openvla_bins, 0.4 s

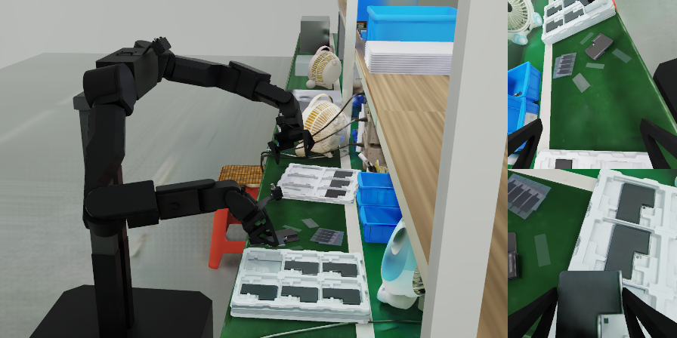R 49 182 1592, 64 70 31, 15 29 -95, 65. L 125 -38 1974, -1 83 -55, -91 23 36, 99. Camera 805, 0 -94 -34

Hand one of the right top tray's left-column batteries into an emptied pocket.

134 111 163 124 99 110 132 128 128 128 128 128 128 255
